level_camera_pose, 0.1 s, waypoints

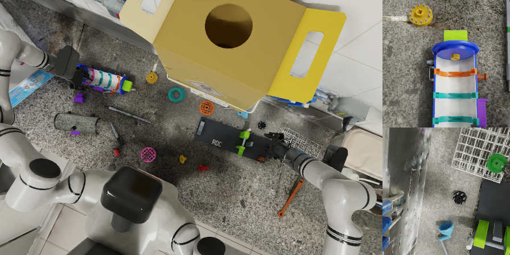R 260 741 36, -19 90 38, -17 35 -92, 27. L -421 844 272, 25 97 -6, -26 1 -97, 31. Camera 933, 0 99 11, 100 0 0
R565685259481590538483535408027 L395711318525597494474501403031

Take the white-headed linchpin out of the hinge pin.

R564689263474589537472530409026 L395711318525597494474500403031
